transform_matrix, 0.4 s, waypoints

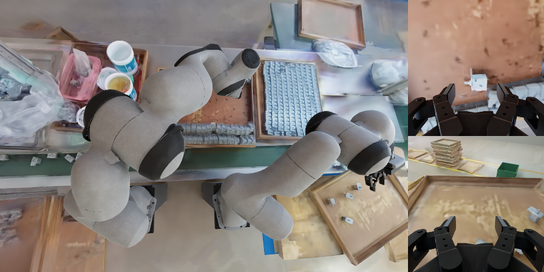R 33 -957 112, -78 -38 -51, -44 90 0, 58. L 530 -201 153, 22 4 -98, 20 98 9, 62. Camera 82 0 960, 24 -11 -96, -3 -99 10
right matrix: -0.453 -0.438 -0.776 0.033 -0.224 0.899 -0.377 -0.957 0.863 0.003 -0.506 0.112; gripper: 0.058
left matrix: -0.955 0.203 0.216 0.530 0.217 0.975 0.044 -0.201 -0.202 0.089 -0.975 0.153; gripper: 0.062

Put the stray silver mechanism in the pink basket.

right matrix: -0.454 -0.438 -0.776 0.033 -0.223 0.899 -0.376 -0.958 0.862 0.002 -0.506 0.112
left matrix: -0.958 0.187 0.218 0.541 0.201 0.978 0.046 -0.199 -0.205 0.088 -0.975 0.119; gripper: 0.060
